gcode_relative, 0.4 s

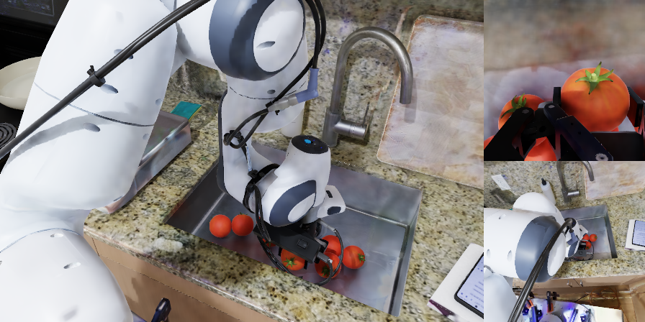R 466 -107 53, 1 -1 -100, 2 100 -1, 62. Camera -92 -307 825, 66 41 -63, 53 -85 0

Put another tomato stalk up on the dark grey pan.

G91 G1 X-9.5 Y80.4 Z82.4 A1.8 B0.4 C-2.0 S21.8
